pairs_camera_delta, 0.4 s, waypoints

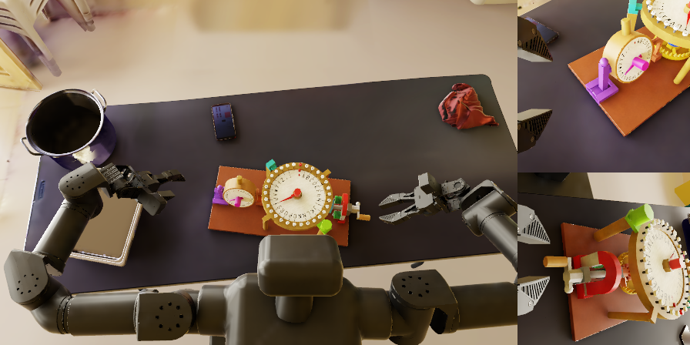R 415 132 1288, -71 33 63, 13 -81 57, 41. L -266 44 1255, 46 0 89, -56 78 29, 60. Camera 1351, -2 -39 -92

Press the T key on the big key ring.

done
